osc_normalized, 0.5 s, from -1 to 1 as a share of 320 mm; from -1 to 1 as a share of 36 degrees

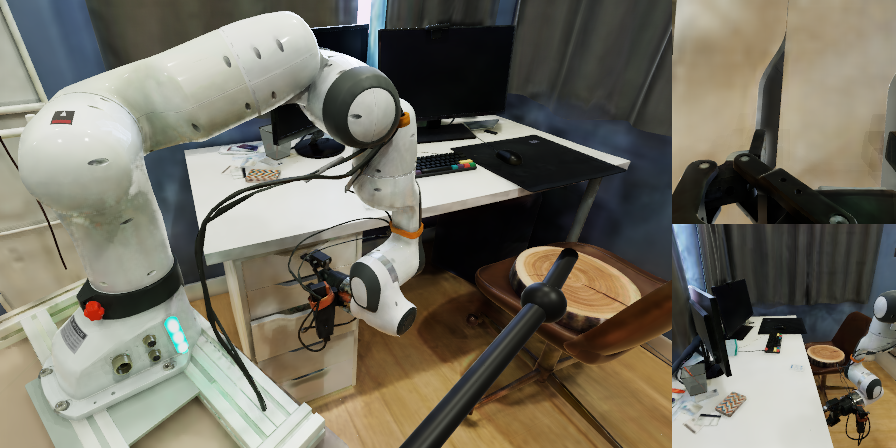R 415 100 -117, 6 98 -18, 1 18 98, 87. Camera -121 -514 523, 62 58 -52, 68 -73 0

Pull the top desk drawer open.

[0.000, 0.000, 0.000, 0.000, 0.000, 0.000, -0.99]
